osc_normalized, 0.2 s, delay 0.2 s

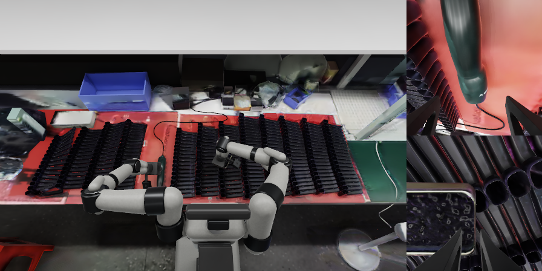R 382 -50 102, 1 1 -100, -91 41 -1, 19. L 338 320 100, 31 -20 -93, 7 98 -19, 67. Camera -124 41 1289, 50 1 -86, 2 -100 1

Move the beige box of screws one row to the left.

[0.001, 0.007, -0.033, 0.007, -0.014, -0.003, 0.56, 0.000, 0.000, 0.000, 0.000, 0.000, 0.000, -0.52]
